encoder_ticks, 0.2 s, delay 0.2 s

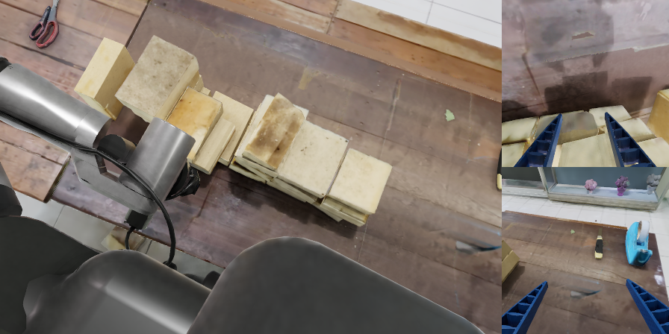R joints 18 -36 -45 -117 96 -69 49, 341 -418 247, 77 30 -57, 36 -93 0, 101. L joints -54 73 -83 -142 -137 -82 -1, 222 264 102, 13 18 -97, -3 98 18, 51. Camera 123 33 885, 22 12 -97, 46 -89 0
2254,1634,1539,716,3136,1267,2603,101,1434,2881,1099,436,488,1111,2042,51

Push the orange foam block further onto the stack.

2254,1634,1539,716,3136,1267,2603,101,1410,2808,1030,462,392,1059,1988,30
